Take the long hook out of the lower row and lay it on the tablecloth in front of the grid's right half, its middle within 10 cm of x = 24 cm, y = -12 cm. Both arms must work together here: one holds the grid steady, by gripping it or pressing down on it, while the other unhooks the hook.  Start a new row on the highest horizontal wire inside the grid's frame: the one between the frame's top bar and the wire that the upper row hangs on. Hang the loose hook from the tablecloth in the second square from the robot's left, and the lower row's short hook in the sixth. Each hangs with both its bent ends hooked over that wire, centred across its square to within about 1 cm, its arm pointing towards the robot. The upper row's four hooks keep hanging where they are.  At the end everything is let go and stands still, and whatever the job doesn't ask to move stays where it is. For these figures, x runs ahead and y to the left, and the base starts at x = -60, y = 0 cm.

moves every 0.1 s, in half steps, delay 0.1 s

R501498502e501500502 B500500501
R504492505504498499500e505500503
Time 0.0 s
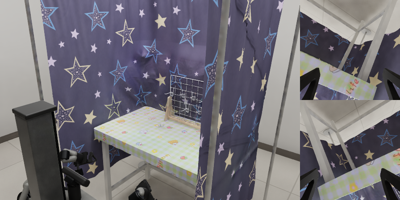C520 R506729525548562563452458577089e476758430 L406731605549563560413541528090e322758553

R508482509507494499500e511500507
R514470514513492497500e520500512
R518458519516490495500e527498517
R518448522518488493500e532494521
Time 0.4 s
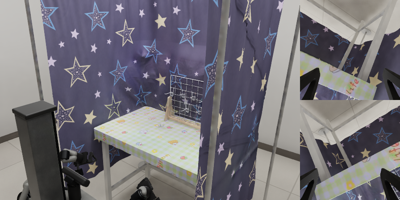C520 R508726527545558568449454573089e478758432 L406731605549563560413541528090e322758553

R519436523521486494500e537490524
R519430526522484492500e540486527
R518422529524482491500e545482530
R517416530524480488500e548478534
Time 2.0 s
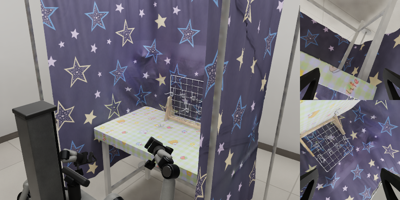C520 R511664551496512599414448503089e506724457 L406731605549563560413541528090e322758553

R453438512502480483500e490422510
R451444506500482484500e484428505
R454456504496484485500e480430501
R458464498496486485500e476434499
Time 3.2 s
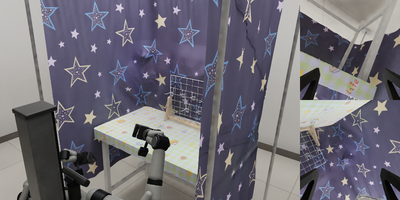C520 R492649552475527593407466485089e494691456 L406731605549563560413541528090e322758553

R487496487496498495500e481484492
R490498490e488488494
R492498493e492494496
Re497496500
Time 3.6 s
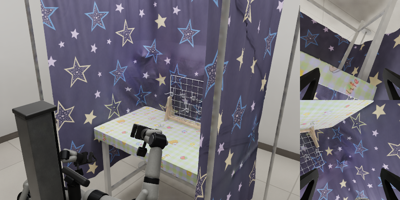C520 R490648550475530592407467485089e491688454 L406731605549563560413541528090e322758553

hold
hold
hold
hold
R502496506495498497495 L506472501497500497500
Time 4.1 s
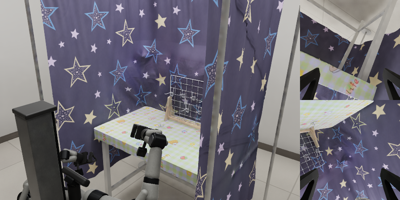C520 R490648550474530592407467485089e490687455 L406731605549563560413541528090e322758554

R505488509489498493495 L511442501497502493500
R504482515489498493500 L516424500497504493500
R493486511493498495500 L512450498
R495484509493498495494 L512452498499502496500e513476538
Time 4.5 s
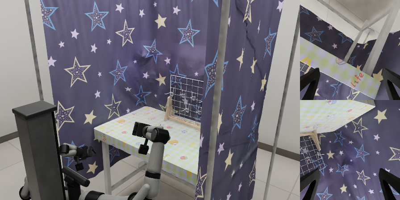C520 R492646551474536590406469486084e490684462 L408720605553562558415546528090e323752561

R503486510489500493494 L512442498497502493500e517470543
R503482516488498492500 L512422498497502490500
R486482508494494492500 L510446497
R483474504497496493494 L512452498497502497500
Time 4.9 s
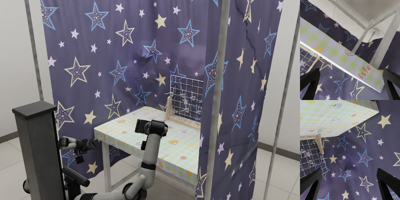C520 R494645553476544587405472489079e485677468 L410708605557560556419551527090e326746568

R495482509491498495494 L514442499496504495500
R504480512488498494500 L516418500495504491500
R505480509492498496500 L512436498498502494500
R508478507490498498494 L513438500498502494500
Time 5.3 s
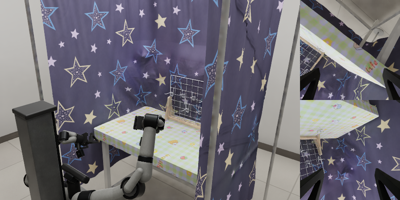C520 R492642555477549584404476488073e484671469 L412698605560560553421555527090e327737570

R511476507489498496494 L517430502497502493500
R508474509487498493500 L520420502497504493500
R508480509489498496500 L513436500
R508478507489496496494 L520438502498502494500
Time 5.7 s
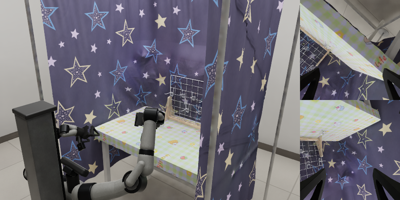C520 R493639556479555581403479489067e486663469 L415687605563558551424559527090e327726572

R512478508487498497494 L529434505498504494500
R510472510486498496500 L532426508498504494500
R506478508489498496500 L522444505
R505478506488496494494 L526442510500502497488
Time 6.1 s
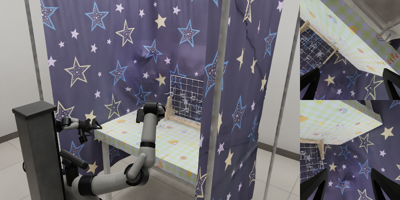C520 R494637558481560578402482490061e488655469 L421676606567557547427563528090e328714573

R512478508486498496494 L537440511500504497488
R509474511491500495500 L546434512499506496495
R505478506490496498500 L529454507
R505486503492496499500 L511472507
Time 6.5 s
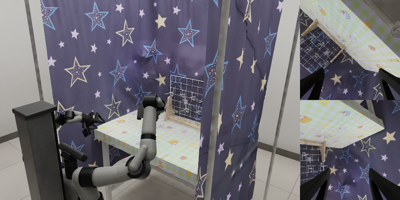C520 R495634560483566574402485491056e490647469 L427666607571555545430565531077e329701575

R508482504492498499494 L523466510502502499491
R509476508489498496494 L541450513500504497491
R506472511488498494500 L553440514500506497495
R503480507490498498500 L536454510
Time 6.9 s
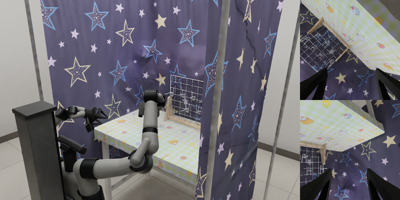C520 R497632561485570570401487491050e492640470 L433659609573553543433567532068e329691576

R503480507489496496494 L533452512502502499492
R508478509488498494494 L541448513500504497492
R509472511488498494500 L551442513500506497500
R503478507490496498500 L536454510
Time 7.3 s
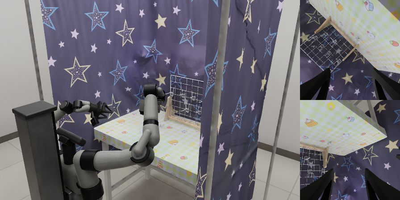C520 R498630562487575565401490492044e494632471 L441650611576551540436568535059e332677578

R500478510489494496494 L534454511500504497491
R509480511486496496494 L544450513500506497491
R504474512491500495500 L553444514502508499500
R501478507490496498500 L530458509
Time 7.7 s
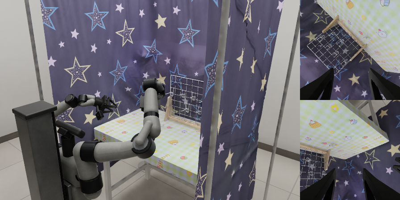C520 R499627564490579560401493492038e495623472 L450641613579549537439570537049e334663581

R501484504493496498500 L514476504
R505484506492496499494 L523470507499502498492
R508480509489498496494 L542452510500506497492
R506474511488498494500 L548446512500506497500
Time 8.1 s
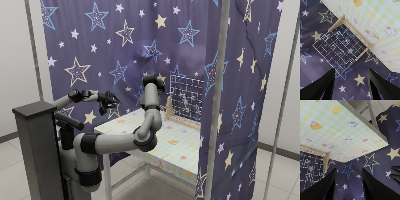C520 R500625565491583556401495491034e497616473 L455635614581548535441571539044e337652583

R499478508490496498500 L536454510
R498474507493496498494 L529462510502504499492
R502478506493498498494 L526468510502504499492
R503484507493498498500 L525470508502504499495
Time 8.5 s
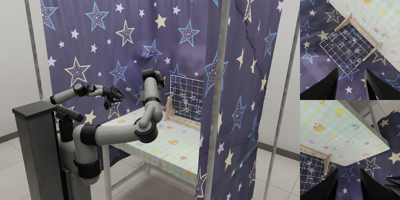C520 R500622566493586551400498490028e497608475 L462627616583546532444572541035e340639585

R499488506493498498500 L521472507
R499490506 L515478509
R501492504 L512484506502500499500
R500490503499498498500 L512490503
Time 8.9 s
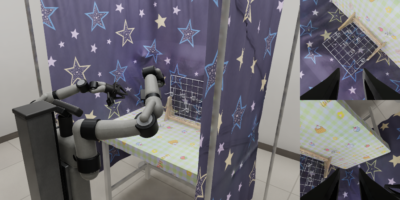C520 R501622567494588547400499490027e498603476 L466623617583546531445572542032e343631587

R500490503496498498500 L512486503502502499500
R500494503 L512490503
R498494504 L509490505
R498496504 L508490504
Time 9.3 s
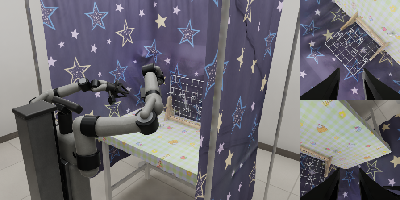C520 R501620568495588547401500490027e498600477 L468621617584545530446573542032e344628587

L503496503
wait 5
B505500501
B510499501
B515499501
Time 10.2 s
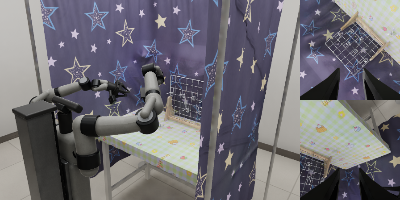C520 R501620568495589546401500489027e499600478 L469620618584545530446573542032e345627588

B518498501
B519498502
B519498502
B519498502
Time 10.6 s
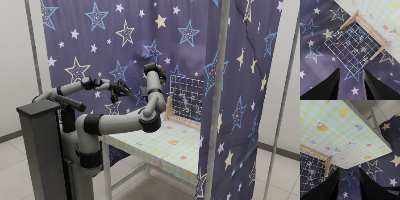C520 R503620572495589546401500489027e501600481 L472620621584545531446573542032e347627591

B519497502
B519497502
B519497502
B519497502
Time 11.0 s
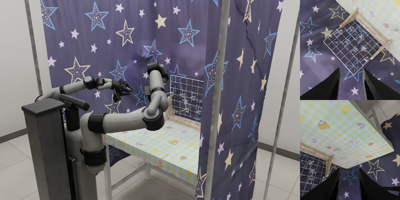C520 R507620576495589546401500489027e505600485 L475620625584545531445573542032e350627594

B519497502
B519497502
B519497502
B519498502
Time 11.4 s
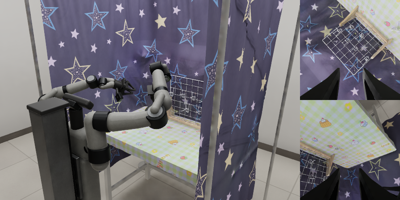C520 R510620579494589546401500488027e508600489 L478620629584545531445573542032e353627597

B519498502
B519498502
B519497502
B519497501
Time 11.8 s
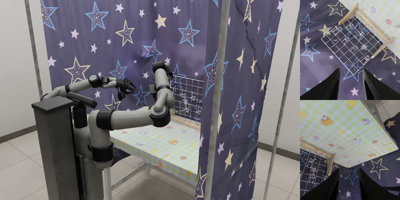C520 R513620583494589546401500488027e512600493 L480620633583545532445573542032e356627601

B519497501
B519497502
B519497502
B519497502
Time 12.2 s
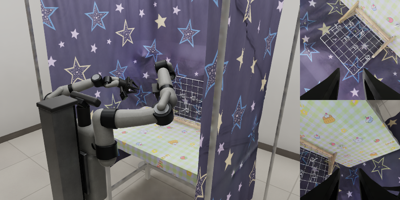C520 R516620587494589546401500488027e515600497 L483620636583545532445573541032e359627604

B519497502
B519498502
B519498502
B518498502
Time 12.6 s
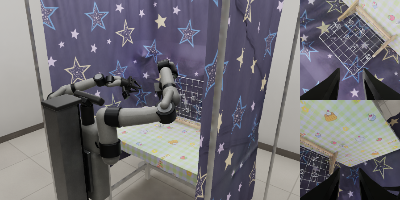C520 R518620591494589546401500487027e518600500 L486620640583545532445573541032e362627607

B518497502
B518497502
B519497502
B519497502
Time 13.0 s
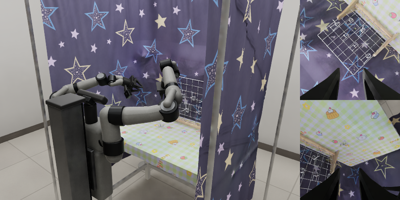C520 R522620595494589546401500487027e522600504 L489620644583545533445573541032e365627611

B519497502
B519497502
B519497501
B519498501
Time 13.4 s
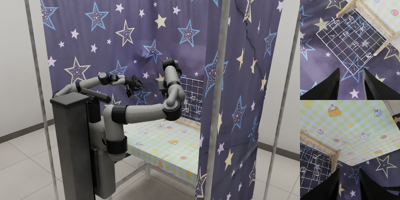C520 R525620599494589546401500486027e525600508 L492620648583545533445573541032e368627614

B519498502
B519498502
B519497502
B519497502
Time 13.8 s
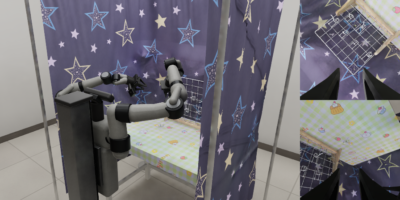C520 R528620603493589546401500486027e528600512 L494620652583545533444573541032e371627617

B519497502
B519497502
B519497502
B519497502
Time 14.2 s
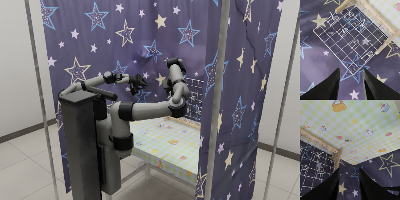C520 R531620607493589546401500486027e532600516 L497620655583545533444573540032e374627621

B519497502
B519498502
B519498502
B519498502
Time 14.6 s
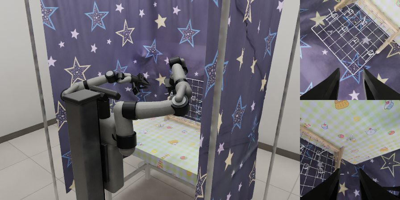C520 R533620610493589546401500485027e534600520 L500620659583545534444573540032e377627624

B519497502
B519497502
B519497502
B519497502
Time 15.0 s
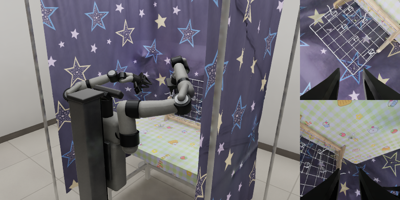C520 R536620615493589546401500485027e538600524 L503620663583545534444573540032e380627628

B519497502
B519497501
B519498502
B519498502
